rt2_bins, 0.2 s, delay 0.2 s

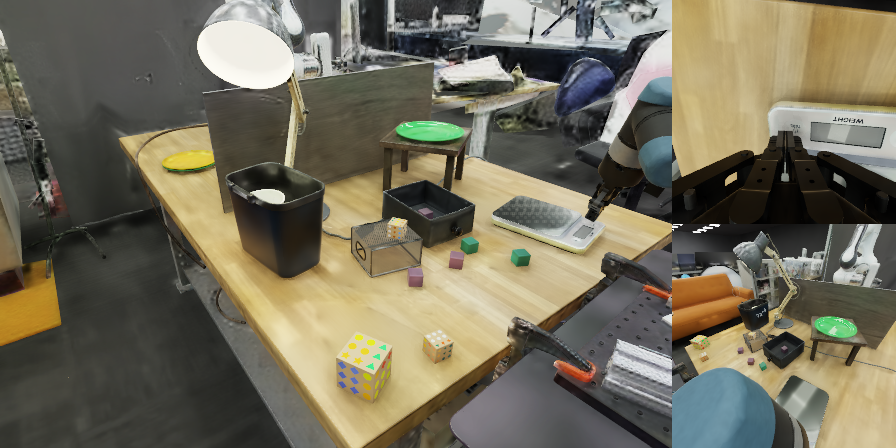R 419 -368 46, 25 -22 -94, -4 97 -24, 1. Camera 136 555 466, 69 -53 -48, -62 -79 -2

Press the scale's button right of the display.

0 128 128 128 128 128 128 255
